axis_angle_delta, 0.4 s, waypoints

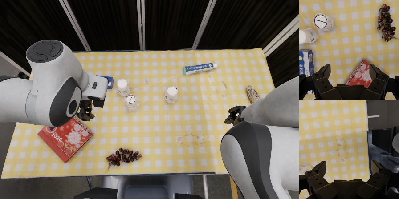R 325 -257 309, -4 1 -100, -100 0 4, 85. L 416 218 251, -1 1 -100, -100 4 1, 75. Camera 220 -5 853, 37 2 -93, 7 -100 0

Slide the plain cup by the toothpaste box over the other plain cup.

left position: 12.4 -3.8 -8.7; rotation: -0.13 -0.09 -0.99 3.6; gripper: 7.5
